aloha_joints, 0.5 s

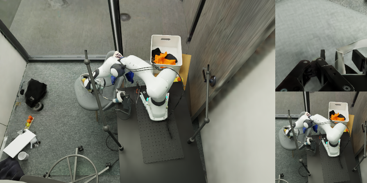R joints 46 88 21 -73 34 181 67, 631 -330 -113, 49 2 -87, 46 -85 24, 48. Camera 224 604 1586, -4 -45 -89, -100 10 0
[0.802, 1.543, 0.368, -1.275, 0.594, 3.152, 1.172, 0.58]

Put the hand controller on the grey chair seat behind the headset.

[0.746, 1.468, 0.400, -1.393, 0.599, 3.183, 1.139, 0.58]
